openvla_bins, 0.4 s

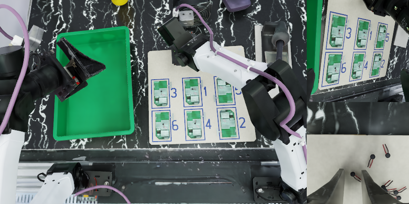R 98 -154 910, 4 -30 95, 100 -6 -6, 16. L -156 -70 659, 49 -46 74, 65 -37 -66, 87. Camera 850, -8 -30 -95

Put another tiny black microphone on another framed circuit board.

128 128 128 128 128 128 44 128 128 128 128 128 128 254
